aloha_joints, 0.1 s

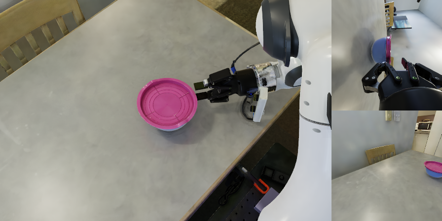R joints -37 43 -20 -122 78 78 -78, 426 -185 108, 59 81 -8, 7 5 100, 50. Camera 120 270 950, 34 -36 -87, -73 -69 0
[-0.640, 0.745, -0.345, -2.130, 1.359, 1.366, -1.355, 0.57]

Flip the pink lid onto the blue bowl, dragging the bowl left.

[-0.618, 0.710, -0.352, -2.174, 1.367, 1.407, -1.389, 0.56]
